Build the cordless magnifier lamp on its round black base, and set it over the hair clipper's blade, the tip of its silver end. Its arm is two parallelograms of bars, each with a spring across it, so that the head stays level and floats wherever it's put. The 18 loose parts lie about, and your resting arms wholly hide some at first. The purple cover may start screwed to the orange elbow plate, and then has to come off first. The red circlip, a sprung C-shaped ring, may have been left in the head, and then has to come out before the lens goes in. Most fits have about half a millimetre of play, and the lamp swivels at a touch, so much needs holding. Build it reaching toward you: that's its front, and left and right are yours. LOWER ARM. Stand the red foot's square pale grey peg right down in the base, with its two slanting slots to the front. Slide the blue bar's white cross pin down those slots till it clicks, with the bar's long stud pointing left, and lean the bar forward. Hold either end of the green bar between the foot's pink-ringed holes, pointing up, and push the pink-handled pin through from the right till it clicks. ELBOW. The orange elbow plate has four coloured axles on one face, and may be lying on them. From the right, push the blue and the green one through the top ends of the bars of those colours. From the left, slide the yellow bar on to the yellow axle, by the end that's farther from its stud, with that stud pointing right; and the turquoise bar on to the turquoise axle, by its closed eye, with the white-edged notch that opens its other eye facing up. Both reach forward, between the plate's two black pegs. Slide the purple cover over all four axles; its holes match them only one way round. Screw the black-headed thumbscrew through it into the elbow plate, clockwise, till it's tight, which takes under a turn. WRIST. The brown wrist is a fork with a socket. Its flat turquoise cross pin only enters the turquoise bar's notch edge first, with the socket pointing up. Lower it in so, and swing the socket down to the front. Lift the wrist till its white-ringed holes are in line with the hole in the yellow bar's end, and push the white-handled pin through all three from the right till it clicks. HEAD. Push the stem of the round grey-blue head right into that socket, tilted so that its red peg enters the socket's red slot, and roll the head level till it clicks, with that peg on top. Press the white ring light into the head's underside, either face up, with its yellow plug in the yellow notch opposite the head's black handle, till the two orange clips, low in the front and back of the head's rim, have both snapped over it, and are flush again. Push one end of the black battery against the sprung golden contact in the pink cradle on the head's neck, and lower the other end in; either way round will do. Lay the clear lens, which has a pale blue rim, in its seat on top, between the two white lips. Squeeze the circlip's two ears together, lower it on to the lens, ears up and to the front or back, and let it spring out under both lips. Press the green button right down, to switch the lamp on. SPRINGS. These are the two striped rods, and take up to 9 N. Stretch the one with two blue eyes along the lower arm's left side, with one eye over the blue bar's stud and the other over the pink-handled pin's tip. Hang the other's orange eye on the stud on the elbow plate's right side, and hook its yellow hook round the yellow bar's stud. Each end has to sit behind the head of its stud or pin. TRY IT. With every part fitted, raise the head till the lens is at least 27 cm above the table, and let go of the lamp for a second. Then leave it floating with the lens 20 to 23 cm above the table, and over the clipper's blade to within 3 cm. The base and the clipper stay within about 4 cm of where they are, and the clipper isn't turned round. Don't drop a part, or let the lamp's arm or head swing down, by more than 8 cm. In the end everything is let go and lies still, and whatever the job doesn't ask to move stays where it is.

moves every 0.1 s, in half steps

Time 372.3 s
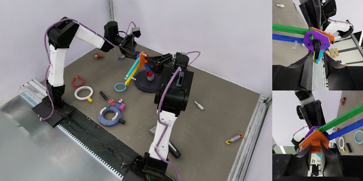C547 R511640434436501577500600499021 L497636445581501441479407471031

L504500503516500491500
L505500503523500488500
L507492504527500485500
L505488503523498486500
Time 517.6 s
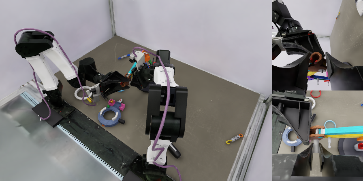C547 R493651406423546545550499586013 L484649398584494446502600492041

R521502506500506498490 L495508503
R521504506500506498490 L495508503
R521502506500506498490 L495508503
R519502506500506498490 L496508501
R516504503 L496508501
R514504503 L496510501
R510504502 L496510499
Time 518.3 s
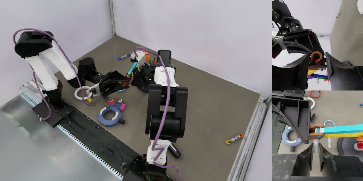C547 R494651406424545546551499586013 L484649398585494448502600492041

R508504502 L498510498
R506504501 L498508498
R506504501 L498508498
R506504501 L498506498
R504504501 L500506498
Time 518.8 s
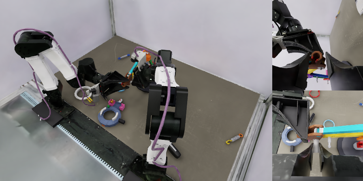C547 R495651406424545546552499586013 L484649398585495448501600492041

R502504500 L500504498
hold
hold
hold
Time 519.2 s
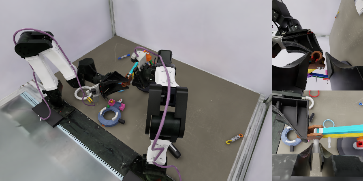C547 R495651406424546547552499585013 L484650398585495448500600492041

hold
hold
hold
hold
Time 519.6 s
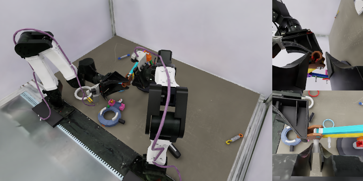C547 R495652406425546547552498585013 L484650398585496448500600492041

L486498509
L474498519
L460498529
L452492533498498498500
R498496500 L450488537487500503488
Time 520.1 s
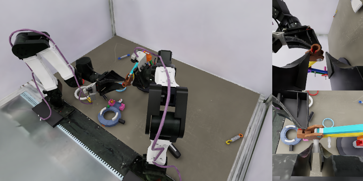C547 R496652406426547547553498585013 L478651402586497448499600491039

R498496500 L452486537476500507488
R498496500 L459480530465504511491
R496496499 L467478520458508514500
R498496500 L473478513452512517500
